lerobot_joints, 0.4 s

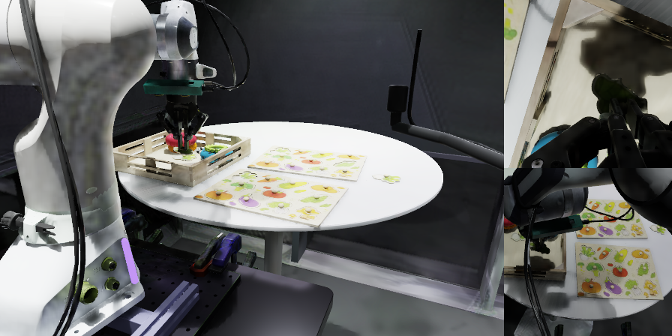R joints 13 22 5 -128 -2 147 4, 519 172 75, -2 2 -100, -28 96 2, 12. Camera -346 -408 371, 86 38 -33, 40 -92 0
{"j1.pos": 12.5, "j2.pos": 22.0, "j3.pos": 5.2, "j4.pos": -127.7, "j5.pos": -2.4, "j6.pos": 147.0, "j7.pos": 4.4, "grip.pos": 14}

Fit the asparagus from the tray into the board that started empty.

{"j1.pos": 10.9, "j2.pos": 21.5, "j3.pos": 0.3, "j4.pos": -124.5, "j5.pos": -0.9, "j6.pos": 143.2, "j7.pos": 12.5, "grip.pos": 0}
